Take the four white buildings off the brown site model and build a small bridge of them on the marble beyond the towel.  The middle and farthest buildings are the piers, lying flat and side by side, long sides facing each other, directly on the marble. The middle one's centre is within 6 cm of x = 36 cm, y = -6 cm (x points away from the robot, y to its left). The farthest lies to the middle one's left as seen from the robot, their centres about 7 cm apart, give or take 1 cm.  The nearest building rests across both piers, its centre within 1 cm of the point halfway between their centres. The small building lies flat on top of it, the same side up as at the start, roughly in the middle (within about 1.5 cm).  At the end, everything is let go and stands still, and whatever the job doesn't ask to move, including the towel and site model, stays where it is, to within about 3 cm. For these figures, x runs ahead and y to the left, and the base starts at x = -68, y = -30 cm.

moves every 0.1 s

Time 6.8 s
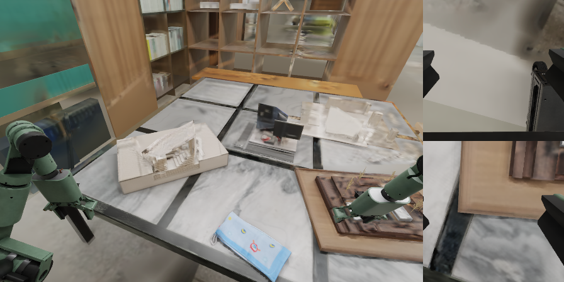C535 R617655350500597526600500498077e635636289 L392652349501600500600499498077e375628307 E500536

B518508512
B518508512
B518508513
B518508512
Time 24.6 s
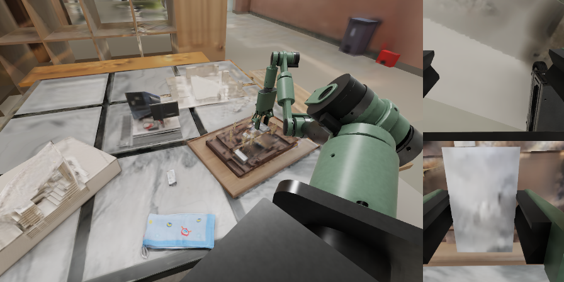C540 R560654462500600498586501552044e568606396 L338649243501600501574499568077e354625201 E456540

R434522484496503501490e467511494
R425522480496504500490e462510493
R418521475497504500490e457510491
R412518470497503500490e454508488
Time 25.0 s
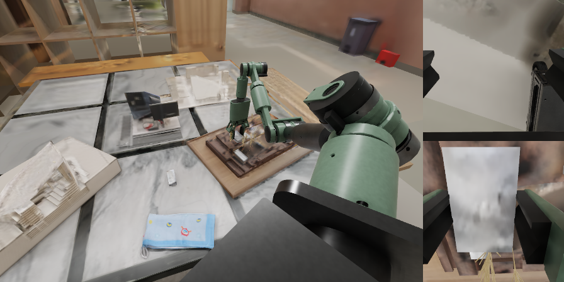C540 R524665452499600492590504544044e549611392 L338649243501600501574499568077e354625201 E456540

R408514466497503500490e452505487
R406509461499503500490e450503485
R407504457500503500490e451501483
R410501453500503499490e451497482
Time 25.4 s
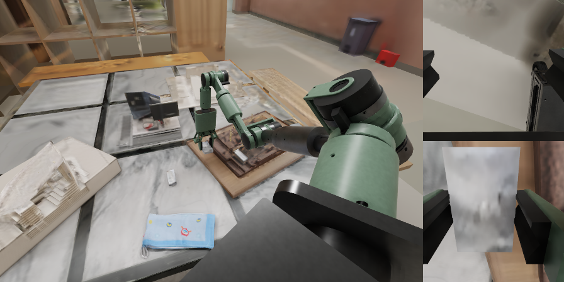C540 R484669435499600491592504538044e529612386 L338649243501600501574499568077e354625201 E456540

R416496453501502499490e453494482
R422493453502502499490e456493481
R429490454503503500490e459491481
R438490455504502500490e465492480
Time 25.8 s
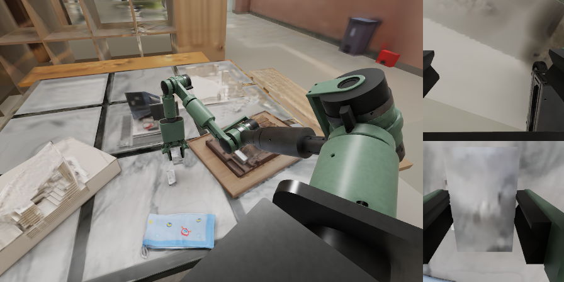C540 R452666416500600494594502533044e510609379 L338649243501600501574499568077e354625201 E456540

R447489459504502500490e468491482
R457490465504502500490e474491485
R466491472503501500490e480492488
R476493480502501500490e485494491
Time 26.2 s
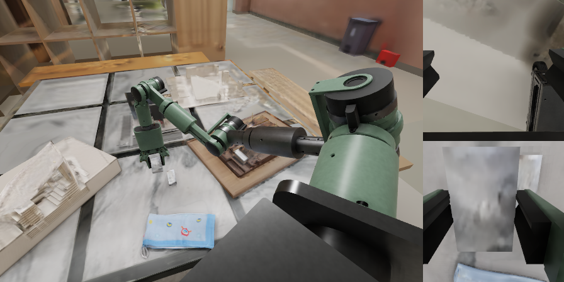C540 R435662402500600499595500530044e500605373 L338649243501600501574499568077e355625201 E456540

R487496488e492497494
R495498495e498500498
hold
hold
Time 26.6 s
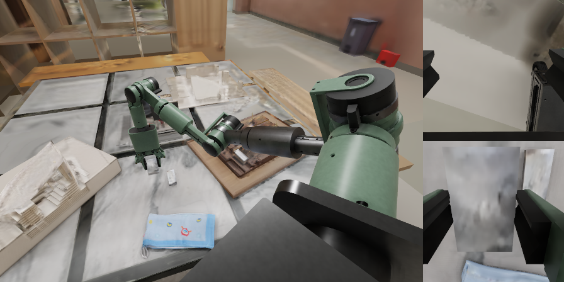C540 R432662400501600500595499530044e498605371 L338649243501600501574499568077e355625201 E456540

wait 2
R499514500e503506497
R497546500e506515491
R499569498e509520486
R502558497e508517488
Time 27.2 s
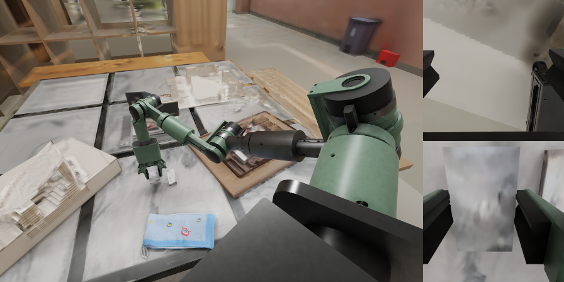C540 R432681400501600500595499530044e500609368 L338649243501600501574499568077e355625201 E456540

R502525498e504508494
R500504499
hold
hold
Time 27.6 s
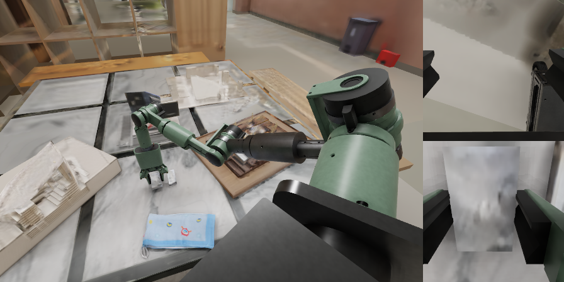C540 R432685399501600500595499530044e500611367 L338649243501600501574499568077e354625201 E456540

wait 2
R500501500
R501502500
R500503500
R500503500
R500502500
R500502501
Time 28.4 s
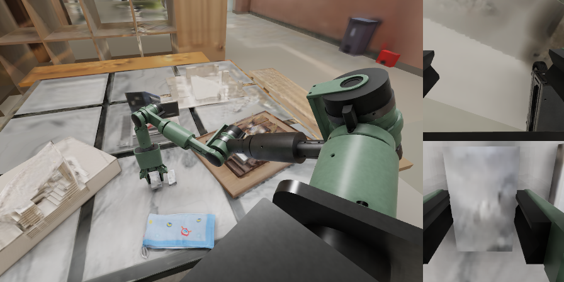C540 R431686400500600500595500530044e500611367 L338649243501600501574499568077e354625201 E456540

R500503500
hold
hold
hold
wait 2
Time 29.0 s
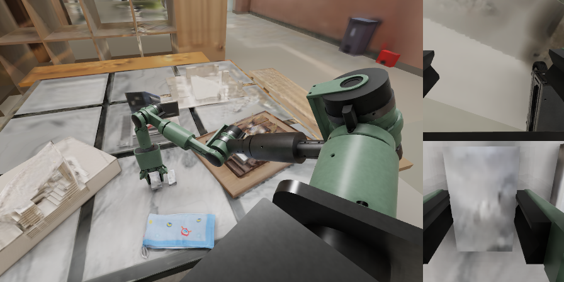C540 R431686399500600500595500530044e500611367 L338649243501600501574499568077e355625201 E456540

R500494500500500500520
R500488500500500500520
R500486501500500500519
R500486501501500500508
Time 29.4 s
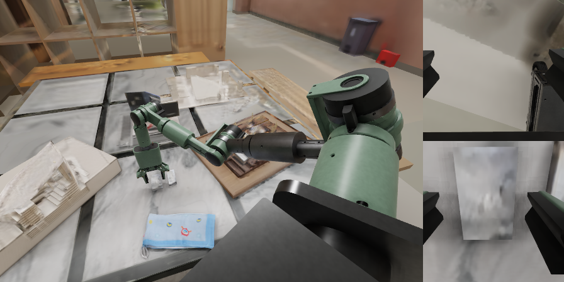C540 R432683399501600500595499530062e500610367 L338649243501600501574499568077e355625201 E456540

R500486500
R500486500
R500486500
R500486500
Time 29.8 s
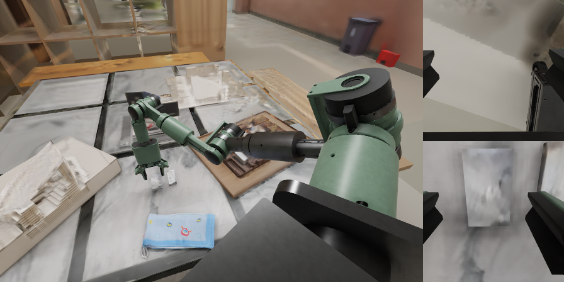C540 R432677399501600501595499531062e500609368 L338649243501600501574499568077e355625201 E456540

R500492500
hold
hold
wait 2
R504501502499500500500e503502502
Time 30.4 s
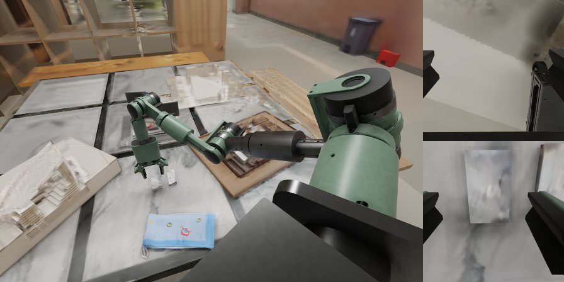C540 R431675399501600501595499531062e499609368 L338649243501600501574499568077e355625201 E456540

R516501509498499501500e511506506
R531501518496497501500e522511510
R547502526495496501500e531513515
R560500533496496501500e540516517
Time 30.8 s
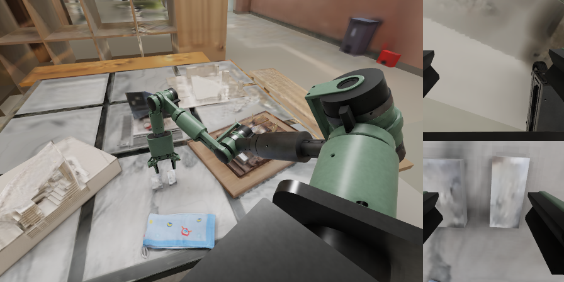C540 R447675408499600495593503536062e510614373 L338649243501600501574499568077e354625201 E456540

R573497538497496501500e548516519
R585494540498495501500e555516519
R593490540499495501500e559513517
R597484539501495501500e561509516
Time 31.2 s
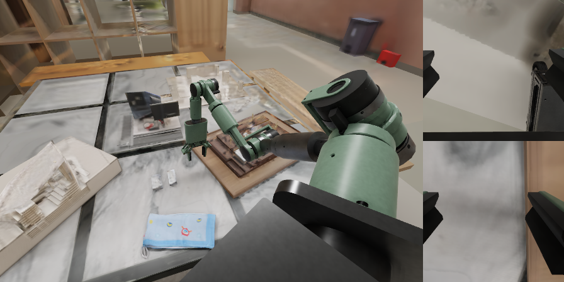C540 R483671424497600492590506544062e533619380 L338649243501600501574499568077e354625201 E456540

R596481533503494500500e560505513
R591477528504495499500e556501512
R581476521504495498500e550497509
R568477515504495498500e541496507
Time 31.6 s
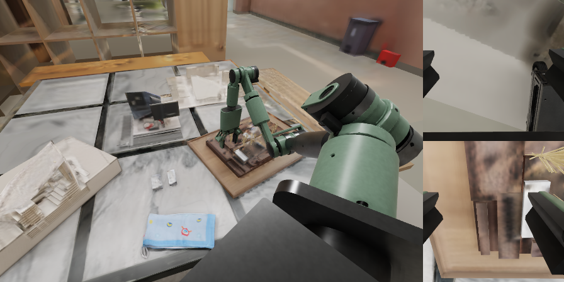C540 R519660435499600498585502553062e555620385 L338649243501600501574499568077e354625201 E456540

R550481510503496498500e530496505
R528489505502498498500e517497503
R510496502e507499501
R502499501
